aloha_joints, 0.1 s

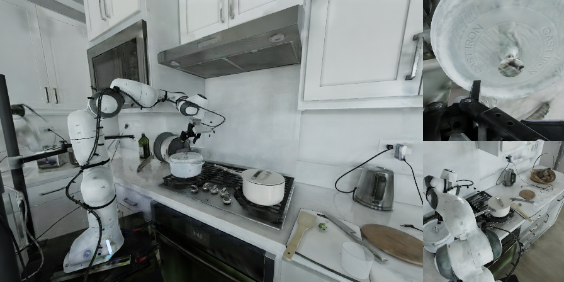R joints -1 -5 6 -106 27 97 -100, 510 163 261, -8 43 -90, -98 -17 1, 87. Camera 61 -819 459, 54 83 -16, 84 -55 -1
[-0.010, -0.091, 0.106, -1.856, 0.468, 1.699, -1.741, 1.00]

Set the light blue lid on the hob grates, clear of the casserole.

[-0.003, -0.088, 0.123, -1.907, 0.474, 1.755, -1.752, 0.69]
